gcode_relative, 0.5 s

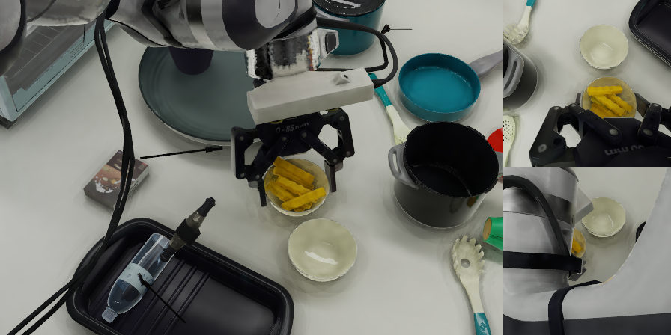R 594 -44 22, -37 -33 -87, -67 75 0, 86. Camera 88 -243 833, 52 27 -81, 46 -89 0

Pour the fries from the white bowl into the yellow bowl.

G91 G1 X-2.2 Y-0.5 Z31.2 A1.3 B-1.3 C6.7 S72.7
